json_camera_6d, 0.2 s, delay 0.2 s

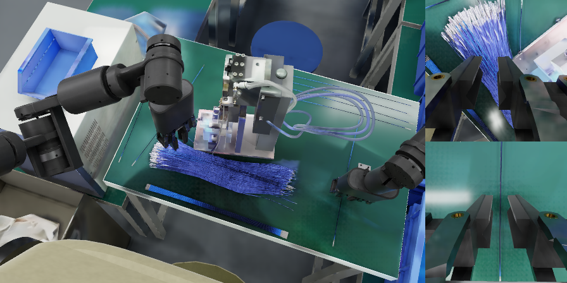R 324 127 935, 7 23 97, 95 28 -14, 16. L -84 -2 940, -1 44 90, 76 -58 29, 16. Camera 938, 0 -42 -91
{"right": {"position": [0.324, 0.127, 0.935], "rotation": [0.303, -0.931, 0.202, 0.950, 0.280, -0.135], "gripper": 0.016}, "left": {"position": [-0.084, -0.002, 0.940], "rotation": [-0.650, -0.684, 0.331, 0.760, -0.580, 0.295], "gripper": 0.016}}

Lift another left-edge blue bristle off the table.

{"right": {"position": [0.324, 0.127, 0.935], "rotation": [0.303, -0.931, 0.202, 0.950, 0.280, -0.135], "gripper": 0.018}, "left": {"position": [-0.118, -0.067, 0.996], "rotation": [-0.593, -0.721, 0.360, 0.806, -0.534, 0.257], "gripper": 0.018}}
